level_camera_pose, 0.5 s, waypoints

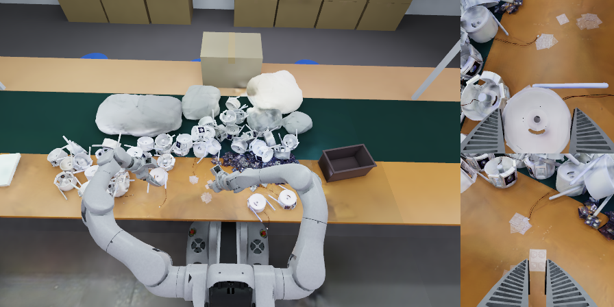R -77 1282 640, -37 85 38, 79 7 61, 25. L -384 1267 679, 34 92 19, 19 13 -97, 107. Camera 1373, 2 83 55, 100 -2 0
R481820410463585538579507561025 L404817420534592519519513403107

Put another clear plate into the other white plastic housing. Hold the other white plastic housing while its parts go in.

R487805406442579519540507591018 L428809411563574524508525403066
